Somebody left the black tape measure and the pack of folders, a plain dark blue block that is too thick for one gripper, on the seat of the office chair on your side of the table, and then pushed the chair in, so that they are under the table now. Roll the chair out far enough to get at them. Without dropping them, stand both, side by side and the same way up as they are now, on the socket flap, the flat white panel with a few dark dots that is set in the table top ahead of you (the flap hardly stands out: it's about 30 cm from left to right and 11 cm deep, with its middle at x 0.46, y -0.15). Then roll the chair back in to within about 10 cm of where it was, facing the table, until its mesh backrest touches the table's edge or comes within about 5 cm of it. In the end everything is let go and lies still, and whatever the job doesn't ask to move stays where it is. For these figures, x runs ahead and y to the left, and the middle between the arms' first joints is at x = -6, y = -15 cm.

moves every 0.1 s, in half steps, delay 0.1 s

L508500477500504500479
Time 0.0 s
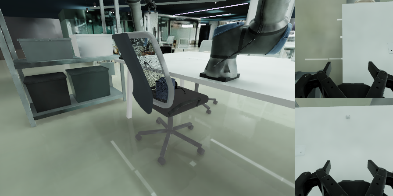C523 R680441473541587527557499418087 L520441696538588529558502418088

L517502455500510500479
L532504416500518500481
L542504394499522502500
L550504369499528502500
L552504361499530502500
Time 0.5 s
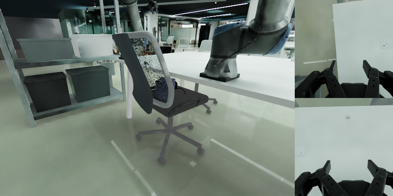C523 R680441473541587527557499418087 L528442677541588523546502411067

L553504357500530500500
L553504357500530500500
L555504358500530500500
L554506356499532502500
L551506357499532502500
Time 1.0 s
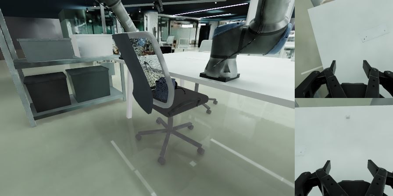C523 R680441473541587527557499418087 L541443640546588511520502402067

L550506356499532502500
L541506354500532500500
L538506353500532500500
L526508350500532500500
L522510350501532503500
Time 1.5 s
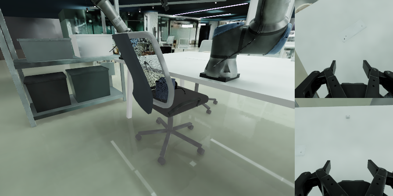C523 R680441473541587527557499418087 L550445610546589500497501400067

L509512349502532501500
L503514348502532501500
L487516348502532501500
L480518350502532501500
L467518355502530501500
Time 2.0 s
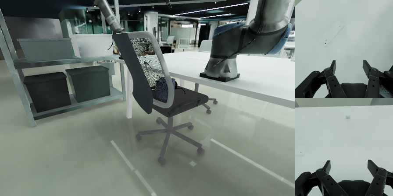C523 R680441473541587527557499418087 L549448575544589489472503404067

L460518356502530501500
L445520361504528500500
L438522362504528500500
L427524368504526500500
L422524372504526500500
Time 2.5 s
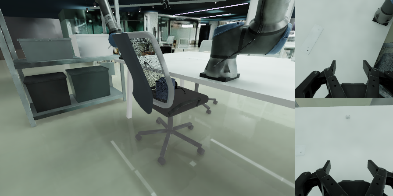C523 R680441473541587527557499418087 L536453543540590482451505413067

L413524379504524500500
L407524383504524500500
L399526391504522500500
L396526394504520500500
L391528400504518500500
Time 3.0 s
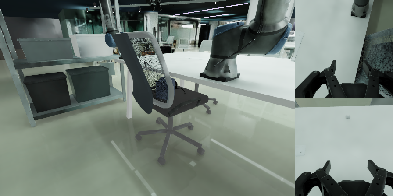C523 R680441473541587527557499418087 L512460514536591478434508425067

L387526403504518500500
L383528408505518498500
L380526409505518498500
L379528412505518498500
L379528412504518500500
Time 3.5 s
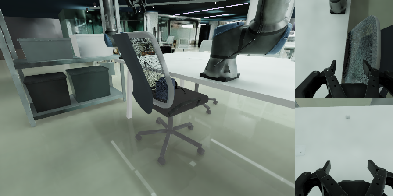C523 R680441473541587527557499418087 L487466495534591477425512435067

L385528417504516500500
L393524421504514500500
L415520439504512500500
L436516452503508499500
L467508477
